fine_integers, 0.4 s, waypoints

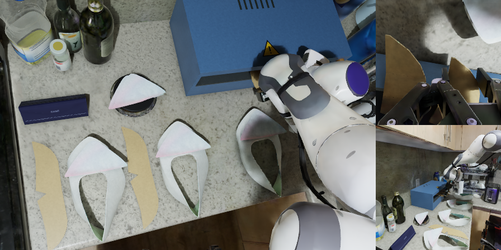R 654 -248 83, 29 10 -95, -36 93 -2, 41. Camera 301 203 953, 27 -23 -94, -6 -97 22
65431,-24774,8326,-5295,27867,588,4134

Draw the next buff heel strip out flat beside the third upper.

63155,-25199,9431,-5266,27871,587,101
